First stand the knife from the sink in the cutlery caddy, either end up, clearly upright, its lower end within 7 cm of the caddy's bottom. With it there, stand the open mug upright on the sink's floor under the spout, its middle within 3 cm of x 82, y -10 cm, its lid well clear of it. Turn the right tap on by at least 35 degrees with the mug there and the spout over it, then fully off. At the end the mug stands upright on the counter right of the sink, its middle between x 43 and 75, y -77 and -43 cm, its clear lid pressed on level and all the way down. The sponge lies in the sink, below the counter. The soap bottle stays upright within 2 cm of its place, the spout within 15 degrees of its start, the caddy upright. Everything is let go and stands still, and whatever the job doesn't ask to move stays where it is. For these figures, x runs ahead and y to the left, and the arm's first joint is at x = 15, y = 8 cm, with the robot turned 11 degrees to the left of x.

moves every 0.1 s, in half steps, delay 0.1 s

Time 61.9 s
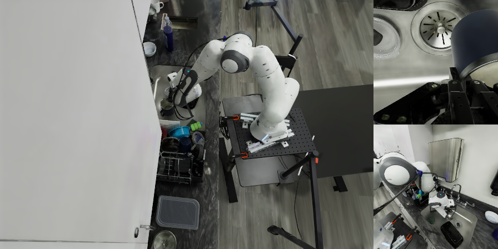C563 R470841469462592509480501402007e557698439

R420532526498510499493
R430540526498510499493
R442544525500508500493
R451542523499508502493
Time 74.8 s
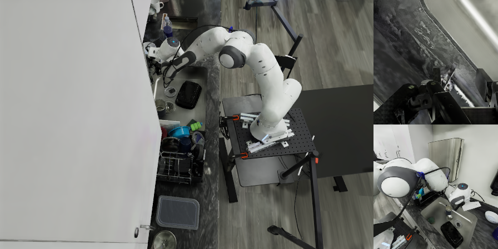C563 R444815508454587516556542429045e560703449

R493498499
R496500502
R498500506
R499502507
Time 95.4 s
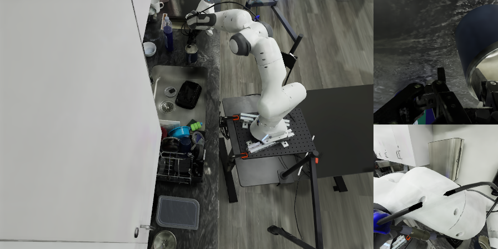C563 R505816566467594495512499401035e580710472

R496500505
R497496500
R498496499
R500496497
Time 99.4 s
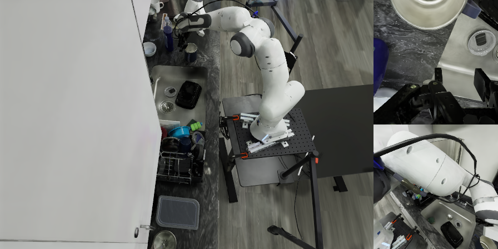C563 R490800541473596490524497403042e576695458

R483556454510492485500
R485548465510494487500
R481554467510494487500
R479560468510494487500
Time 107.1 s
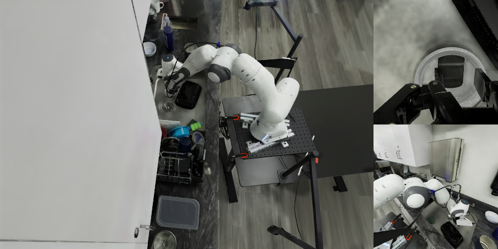C563 R476867503502600500555499416042e549728450

R490506503
R494494501
R490492503
R486490504
R486490504
R483492505
R488494503
R489494501
R490496503
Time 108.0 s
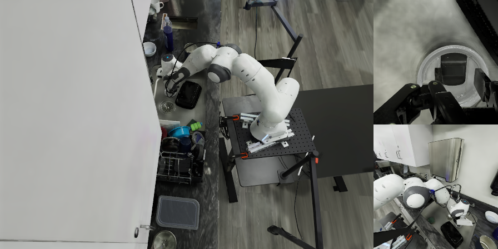C563 R475867504501600500555500416042e549728450

R490496503
R493496502
R496498502
hold
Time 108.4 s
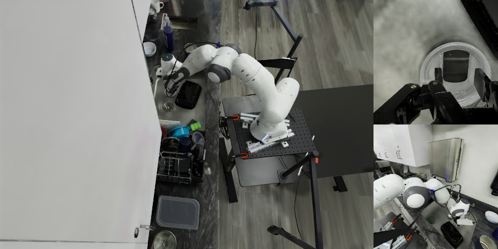C563 R473866504500600501556500417042e549728450

hold
hold
hold
hold
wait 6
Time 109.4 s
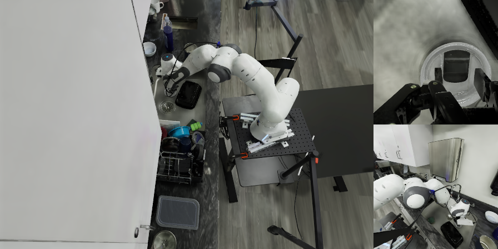C563 R474866504500600500556500417042e549729450

hold
R498504499
R500506500
R500510500
R500510500
R500510500
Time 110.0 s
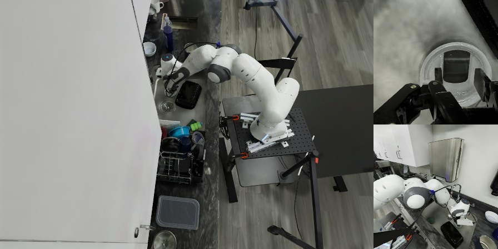C563 R474867504501600500556500417042e549729450

R500510500
R497510500
R497510500
R497510500
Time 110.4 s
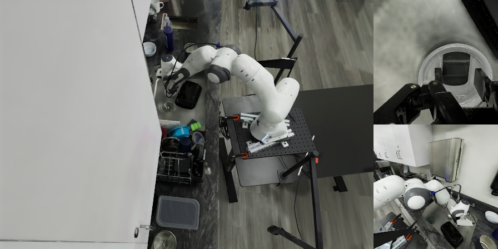C563 R474868504501600500556499417042e549730450

R499510502
R499510502
R497510500
R497510500
R499510502
R499510502
R497510500
R497510500
R499510502
R503508500500500500460
R508504496500500500460
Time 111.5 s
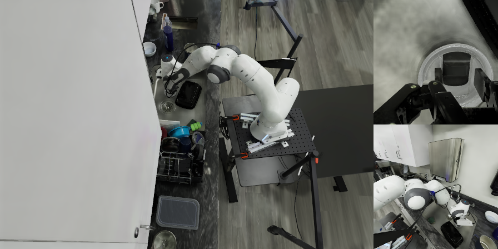C563 R474869504501600500556499417041e549731450

R511504496500500500461
R512506492500500500470
R513506493500500500470
R513506493500500500471
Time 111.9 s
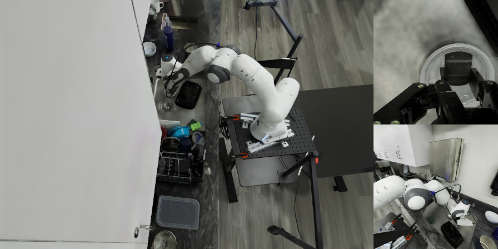C563 R473868504500600500556500417030e549730451

R513506493
R512506492
R512506492
R513506493
R513506493
R507492495
R501480498
R503444502
R505410507499498502490
R510368523495496506490
R520340536491494508490
R531326545490494510490
R533366529489496507490
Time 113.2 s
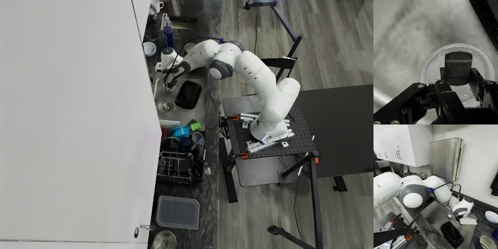C563 R472855510497600499558501418030e552723452

R535372523489496507490
R539374521488498508490
R542364528487500510490
R549352539486502512490
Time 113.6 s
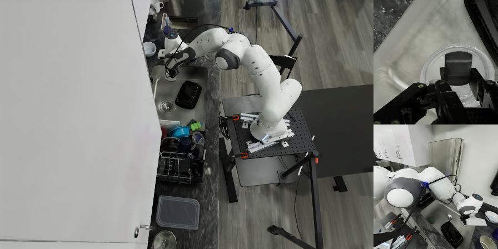C563 R477837518493600496560501420030e560712456

R555346544487502513490
R561346546487504513490
R562350544487504513490
R565360547487504513490
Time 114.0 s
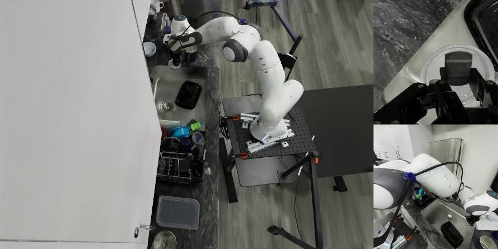C563 R484818529488599492559501419030e569702458

R566368552487504513490
R562396554488502511490
R553418555491502511490
R546438555493500509490
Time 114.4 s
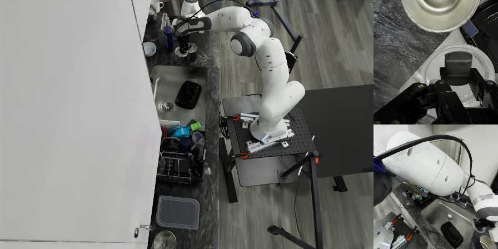C563 R496801540484598488558500418030e577696460

R525456536494500508490
R524470540494500508490
R525480546495500506490
R527488552495500506490
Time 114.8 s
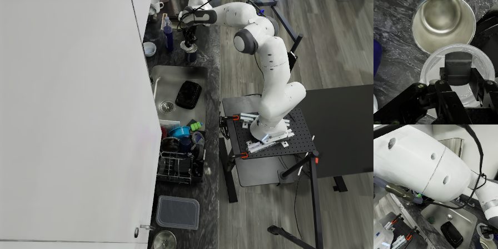C563 R504797547483598487558499418030e581696462

R515490542495500506490
R504508531498500506490
R492518519
R486524512
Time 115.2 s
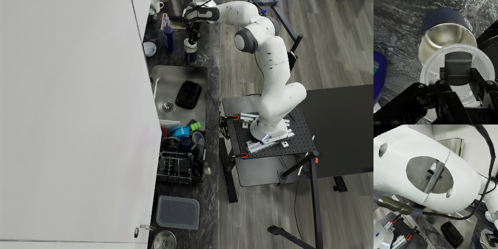C563 R510798553482597486558499419030e583698465

R486522512500500503490
R484514513
R483508515503502502490
R482504516506502502490
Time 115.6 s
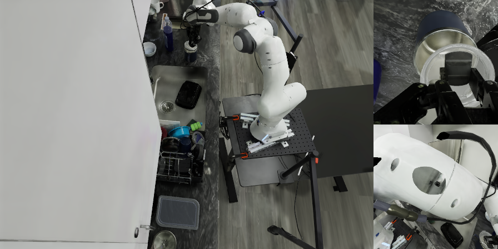C563 R510803553483597484559497419030e582701467

R484502518507502501490
R485502516508502499490
R485504516508502499490
R488504516510502497490
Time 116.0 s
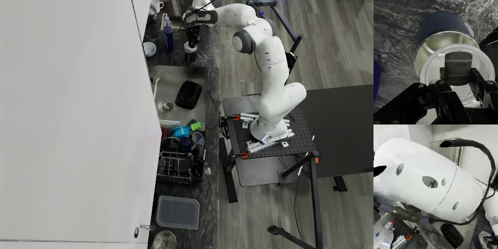C563 R510805553484597484559497419030e581702467

R488506516510502497490
R490502515508502496490
R490500515507504498490
R492500514507504498490
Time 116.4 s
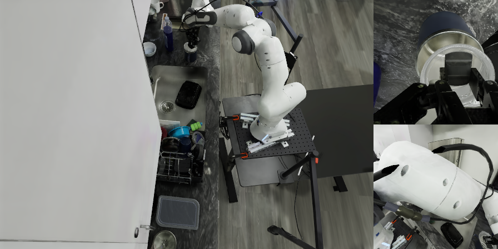C563 R509806553484598485559497420030e581702467

R492500514507504498490
R492500514507504498490
R492500514507504498490
R493498512506504499490
R493498509
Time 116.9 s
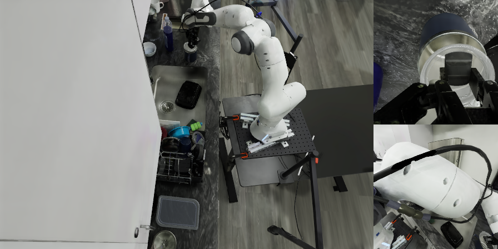C563 R509806554485598487559499419030e580702467

R497496508
R499494504
R499494502
R500496500
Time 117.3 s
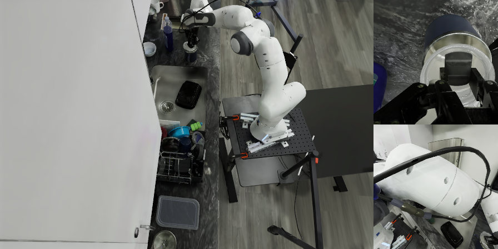C563 R508806555485598489558500419030e579703467

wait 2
R501498496
R501498496
R501498496
R501498496
R501498496
R501498496
R501498496
R501498496
R501498496
R501498496
R501498496
R501502498
R503504500
R508508503501500498490
R511514506
R512516507
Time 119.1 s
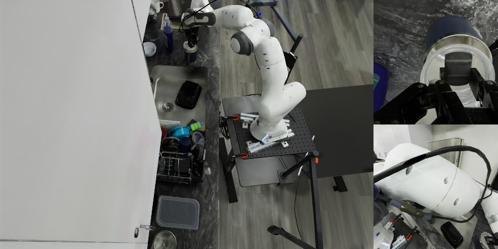C563 R509806555485598489558500418030e579703467

R514520511502498494490
R514520511505498494490
R513520513506498492490
R511520512507498491490
